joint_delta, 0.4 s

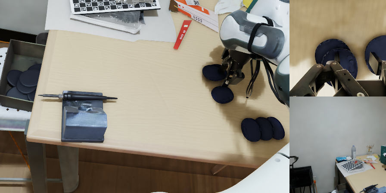R joints -71 61 34 -80 -38 126 -99, 486 -512 21, -6 2 -100, -95 30 6, 53. Camera 39 193 867, 42 -40 -82, -34 -90 26

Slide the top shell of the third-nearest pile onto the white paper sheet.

R452418529367497565533490
